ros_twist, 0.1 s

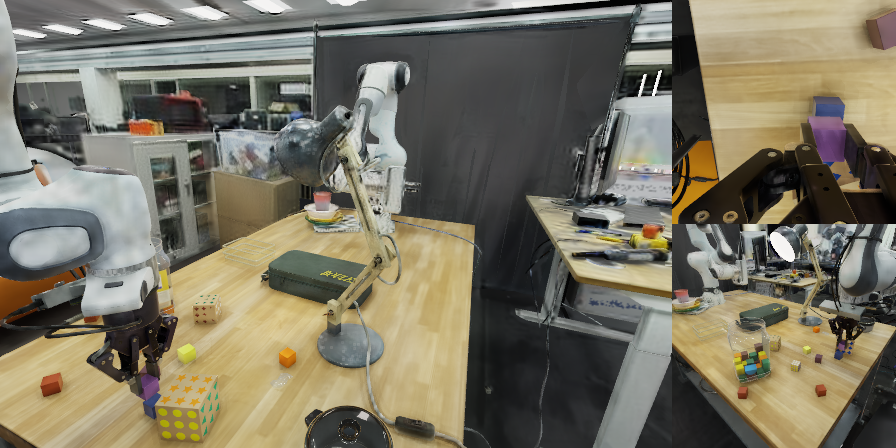R 391 -3 75, -1 0 -100, 100 7 -1, 25. Camera 155 -488 490, 83 46 -30, 49 -87 2

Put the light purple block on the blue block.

twist: {linear: {x: 0.000, y: 0.000, z: 0.000}, angular: {x: 0.00, y: 0.00, z: 0.00}}
gripper: {position: 0.000}
